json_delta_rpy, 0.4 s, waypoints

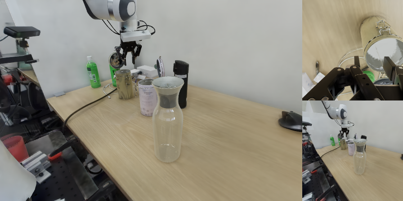R 593 305 201, 6 20 -98, -96 27 -1, 43. Camera 122 -401 396, 58 67 -46, 74 -67 -6

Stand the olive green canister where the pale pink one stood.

{"arm": {"position": {"x": 10.1, "y": 22.3, "z": -63.9}, "rotation": {"roll": 1.6, "pitch": -0.1, "yaw": 6.6}, "grip": 0.50}}
